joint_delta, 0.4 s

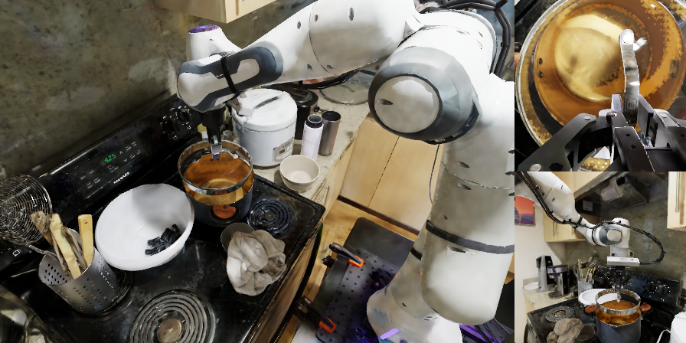R joints 4 15 -11 -106 6 119 -60, 614 -57 237, 2 2 -100, -74 67 0, 13. Camera 158 415 806, 38 -59 -71, -84 -55 0

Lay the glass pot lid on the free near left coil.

R503485501500483476513487
